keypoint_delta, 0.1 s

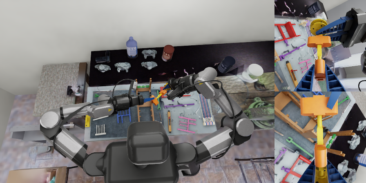R 161 881 379, -54 83 14, -59 -49 65, 18. L 71 867 318, 91 30 27, 38 -87 -31, 18. Camera 1133, -2 92 39, 100 2 0

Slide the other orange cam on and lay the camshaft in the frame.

R500500500490491512511509489 L504500504494516506507485495
